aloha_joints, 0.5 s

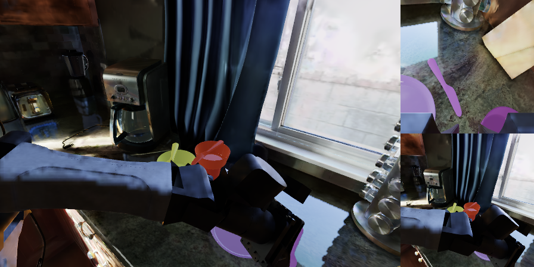R joints -41 112 97 -23 0 -18, 397 -364 101, 59 -52 -62, -48 -84 24, 28. Camera 131 -381 490, 68 56 -47, 64 -77 2
[-0.716, 1.960, 1.694, -0.396, 0.002, -0.314, 0.38]

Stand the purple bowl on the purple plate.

[-0.743, 1.871, 1.572, -0.392, 0.075, -0.259, 0.57]
